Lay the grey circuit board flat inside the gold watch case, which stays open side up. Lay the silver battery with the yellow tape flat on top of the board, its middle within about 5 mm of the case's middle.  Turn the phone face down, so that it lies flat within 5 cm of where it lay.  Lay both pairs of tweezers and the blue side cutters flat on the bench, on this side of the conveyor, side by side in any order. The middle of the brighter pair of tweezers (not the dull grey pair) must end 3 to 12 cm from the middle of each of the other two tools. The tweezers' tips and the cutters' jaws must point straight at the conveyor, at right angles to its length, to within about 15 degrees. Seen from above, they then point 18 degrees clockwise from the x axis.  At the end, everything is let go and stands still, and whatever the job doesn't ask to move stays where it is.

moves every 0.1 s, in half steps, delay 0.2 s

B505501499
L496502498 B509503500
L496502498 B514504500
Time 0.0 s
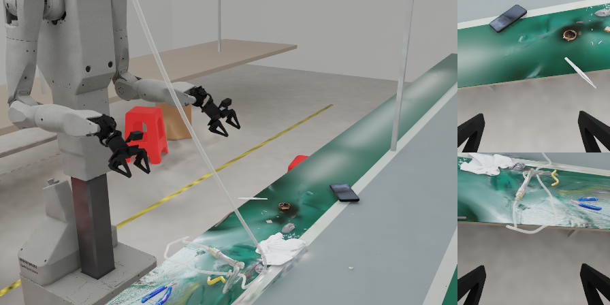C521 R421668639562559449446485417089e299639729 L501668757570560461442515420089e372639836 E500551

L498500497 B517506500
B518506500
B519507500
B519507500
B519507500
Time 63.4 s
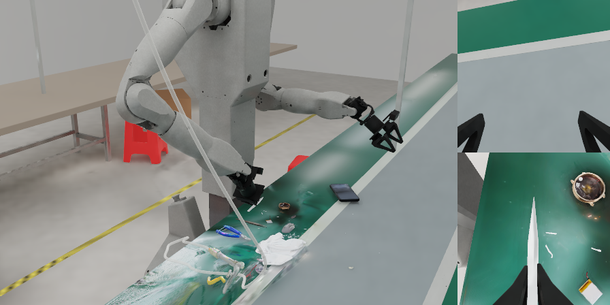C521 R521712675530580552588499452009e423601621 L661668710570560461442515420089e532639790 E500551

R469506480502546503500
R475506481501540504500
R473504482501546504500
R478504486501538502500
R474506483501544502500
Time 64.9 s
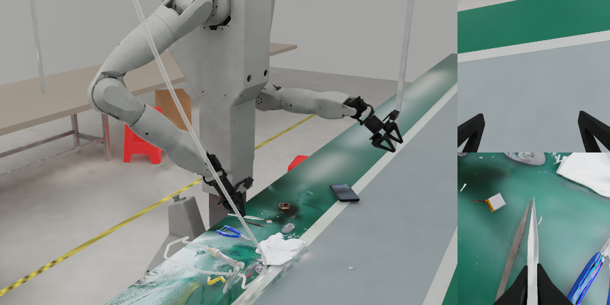C521 R509714653556581483470501405009e397600643 L661668710570560461442515420089e532639790 E500551

R494504494502524499500
R491510501503518501500
R496518501500510500500
R496522498500506500500
R497528495
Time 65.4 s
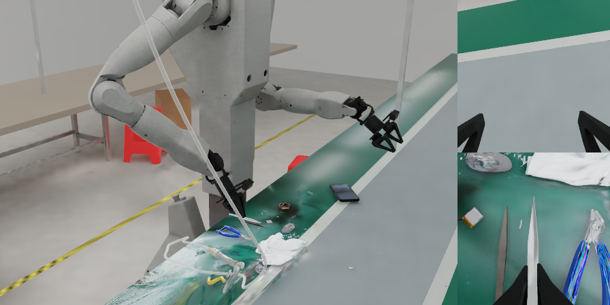C521 R509714650552581472450502413009e396604650 L661668710570560461442515420089e532639790 E500551

R499530498
R504528495
R503526498
R503518498
R503512498
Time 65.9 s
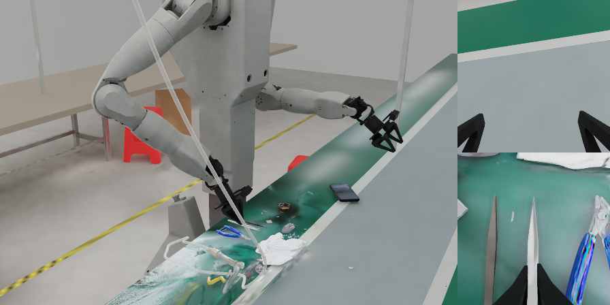C521 R508720650551581471448502415009e398607653 L661668710570560461442515420089e532639790 E500551

R503506498e501506512
R502504499e501506512
R499504503
R497504499
R496504498
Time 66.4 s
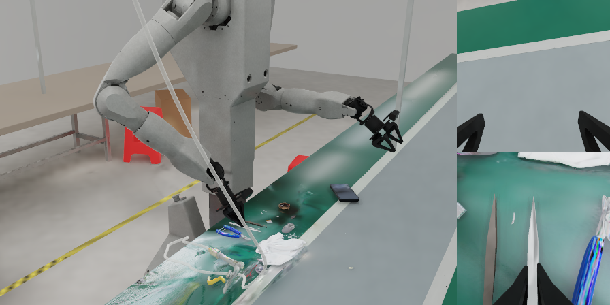C521 R510722650552581471448503415009e399609655 L661668710570560461442515420089e532639790 E500551

hold
hold
hold
R497502499498502501513 L496506501501502502500
R497502499498502501513 L489510502503504505500
R498498501500500500510 L473522503507512514500
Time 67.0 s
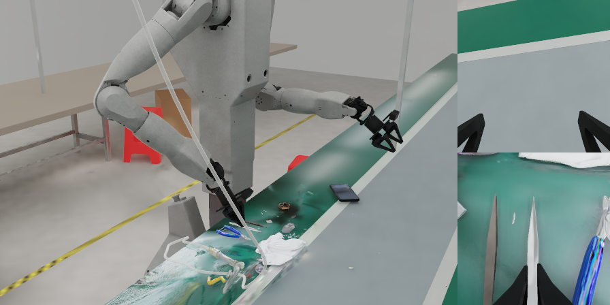C521 R509722650552580471448502415010e398609655 L661668710570560461442515420089e532639791 E500551

R503492505 L460534505511518519500
R503472505 L446550513520524525500
R501454504 L435562518526530531500
R508440502499496496500 L423570518532538534500
R514440500497492495500 L422574524535542530500
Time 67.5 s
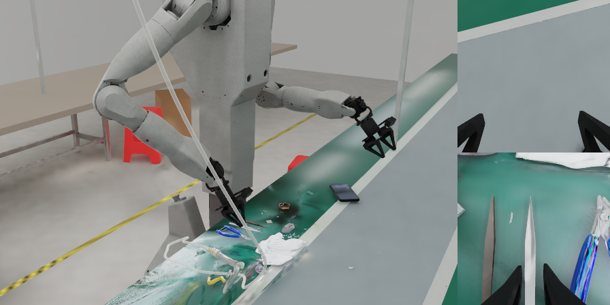C521 R509720650551581470448501415020e398608655 L650676709552574457428511431089e536637798 E500551

R510462500498494497500 L457548526528524520500
R507474500 L495510521516508509500e641410598
R522474500496488493500e501492487 L476516514523518513500e725370608
R544472504494476487500 L434542513538538525500e791332591
R561476497491466480540 L419572538555548528500e816306550
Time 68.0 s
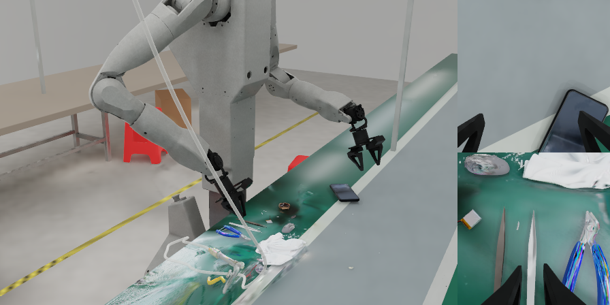C521 R510712650554579471452501412020e396602652 L636690711527589463413506450089e551628812 E500551

R578474493489458473540 L407600565572556531500e830286502
R592474486490452468540 L408620593579556531500e813288470
R601472482491446465536 L405638617588556530500e800288440
R607470480493444461524 L420644639587550526500e774300433
R575476478495466475510 L445636655584542521500e749310440
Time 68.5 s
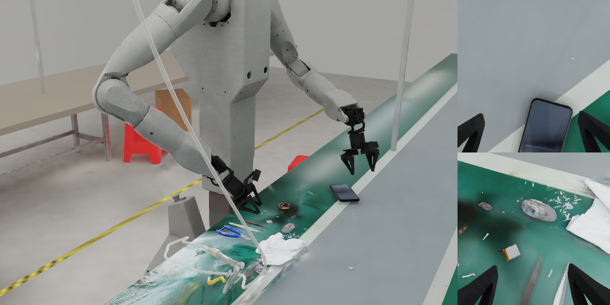C521 R526706653577564493488504401073e401602645 L624691698514592463405502468089e574618814 E500551

R574478481498468475500 L467636672582538514500e725324440
R553484500501470480500 L491624680577530511500e700334449
R564488498503466479500 L510616679569524506500e674350455
R560482496504470481500e547530495 L527598675563518504500e651366463
R576478487505468475500e563538496 L540588663555512499500e627384467
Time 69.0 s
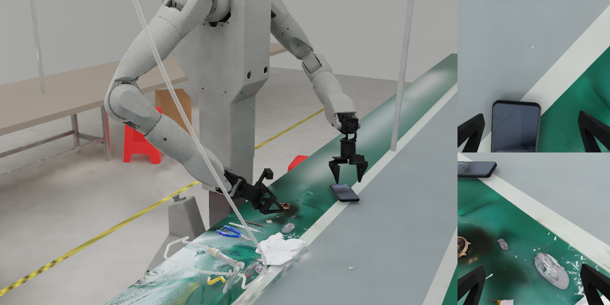C521 R542702652586546522524502403090e413606638 L610700694501597474401497484089e589610808 E500551

R566480494504472478500 L551570647547508497500e606400474
R572484495508468480500 L555558624537504497500e582420478
R561480497509472482500 L557538594527502496500e562438485
R570480493510472479500 L551524562517500493500e540460488
R561480497508474483500 L542506522506498494500e522480493
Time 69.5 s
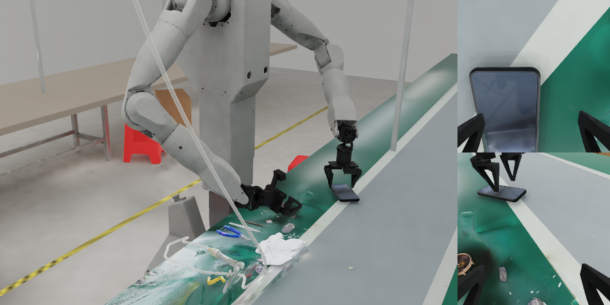C521 R555698652582529550551502414090e427613636 L608711710497600494400496491089e602599804 E500551

R574478496511468481500 L521498495
R584472499518460476500 L503502493
R589476496517462479500e650540519 L498504497
R587472497515466480500e652534525 L498502497
R572478502513476484500e621524525 L498502497
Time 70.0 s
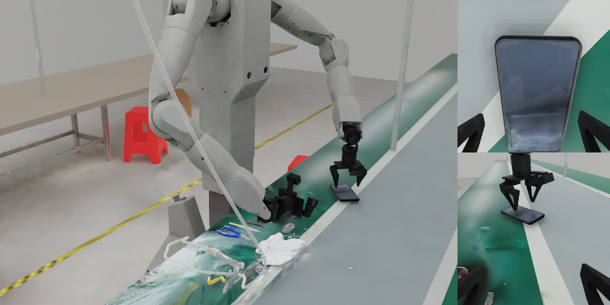C521 R567695652566512574574502433090e449620636 L616713717501600500401501490089e607594803 E500551

R554484502508486490500e587514518 L499504498
R532490500504494495500 L499504498
R511500498 L499504498
R501504497
hold
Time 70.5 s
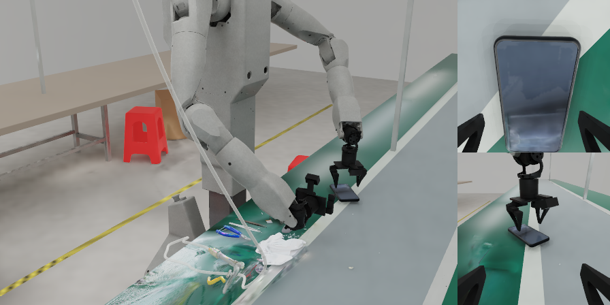C521 R579691653553500585585500447090e472624641 L616713717500600500401500489089e607594803 E500551

hold
R503498501
hold
hold
L499504503
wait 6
L498506497
L498508497500502500500
L498514497
L494518492502504499500
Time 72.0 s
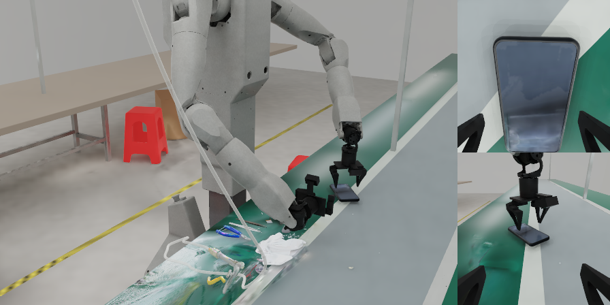C521 R579691652553500584584500447090e472624641 L615713716500600499401500489089e607594803 E500551

L497522492
L497522495
L499518498
L501512502
L499510503
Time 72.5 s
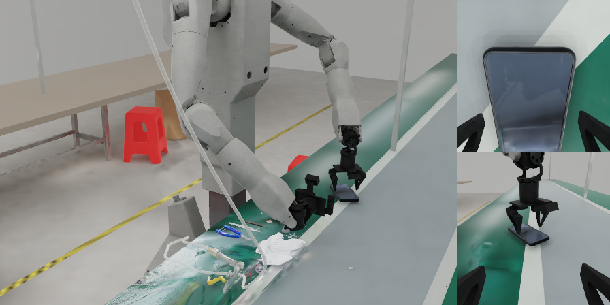C521 R579691652553500584584500447090e472624641 L614716714500600499400500491089e606595800 E500551

L498508501
L498506501
L498506501
L497506502
L498506501
L498506501
L500504500
hold
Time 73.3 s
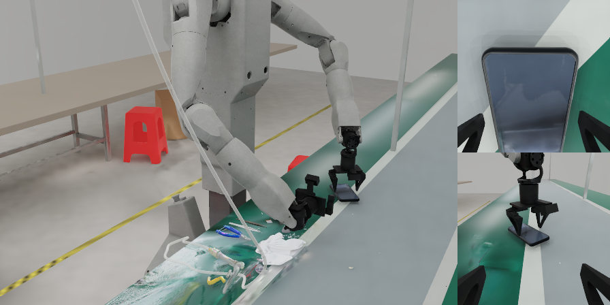C521 R579691652553500584584500447090e472624641 L614717715500600500400500491089e606596800 E500551

hold
L501504502
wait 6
L500504500
L501506502
L501512502
L501516502498500501500
L498518501
L497518499
L497518499
L496518498e486520497
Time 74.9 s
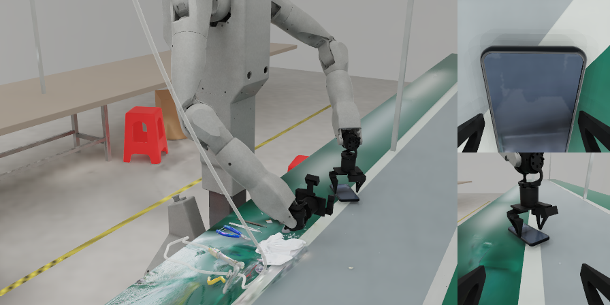C521 R579691652553500584584500447090e472624641 L615719715500600499400500491089e606596800 E500551

L496514498e486520500
L494514502
L495510503503500501476
L499504498503500501476
L499502498500502500484
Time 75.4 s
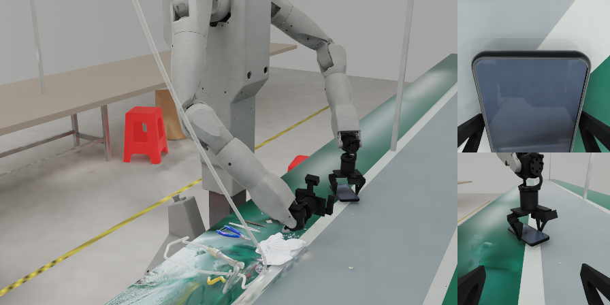C521 R579691652553500584584500447090e472624641 L615722715500600499400500491086e604599799 E500551

L499502498500502500484
L498504501500500500484
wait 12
L500496500
L500488500
L499464498
L506444498
